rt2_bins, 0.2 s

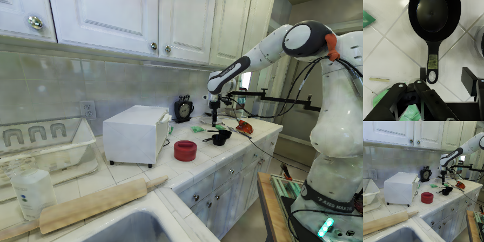R 435 -421 90, -9 -2 -100, -19 98 0, 53. Camera 362 535 399, 29 -91 -31, -94 -32 6

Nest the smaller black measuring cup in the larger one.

0 125 123 122 128 128 125 125
